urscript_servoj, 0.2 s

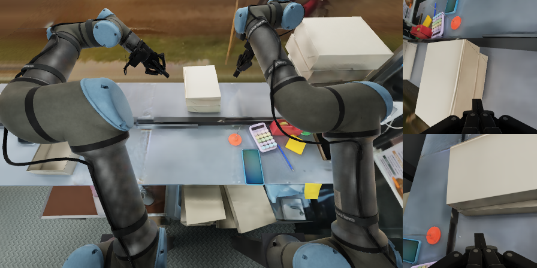R joints -80 -146 -30 -115 120 -86, 744 -168 164, -37 47 -80, 92 9 -37, 0. L joints -78 -133 -55 -101 53 187, 746 167 163, -16 -64 -76, -25 77 -59, 0. Camera 89 -3 737, 49 1 -87, 0 -100 -1
servoj([-1.3941, -2.5467, -0.5213, -2.0063, 2.0985, -1.4948]) # right
rq_move(254) # right
servoj([-1.3562, -2.3286, -0.9621, -1.7649, 0.9247, 3.2655]) # left
rq_move(254) # left

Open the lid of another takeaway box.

servoj([-1.3930, -2.5487, -0.5372, -1.9884, 2.0987, -1.4943]) # right
servoj([-1.3574, -2.3318, -0.9747, -1.7481, 0.9242, 3.2634]) # left
